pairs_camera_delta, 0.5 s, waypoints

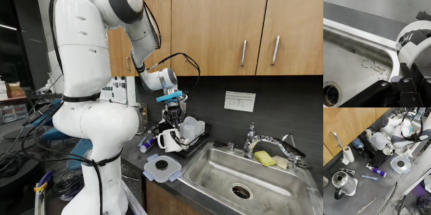R 84 115 681, 13 93 -35, -91 25 33, 7. Camera 638, -1 -97 -24

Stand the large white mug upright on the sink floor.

position x=+131 y=+87 z=-31 rotation rx=+13.5 ry=-3.6 rz=+5.2 grip=-7
